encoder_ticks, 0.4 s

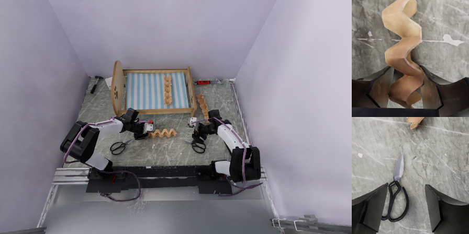R joints 7 71 39 -41 -41 -66, 210 -188 70, 12 68 -72, 98 -18 0, 62. L joints -26 87 38 -16 35 55, 232 109 20, 6 -67 -74, -100 -3 -6, 43. Camera -193 -20 974, 51 -5 -86, 0 -100 6
2130,2859,2489,1578,1580,1296,62,1753,3041,2485,1866,2441,2675,43

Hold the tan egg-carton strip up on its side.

2229,2989,2642,1561,1494,1268,62,1753,3041,2485,1865,2441,2675,40
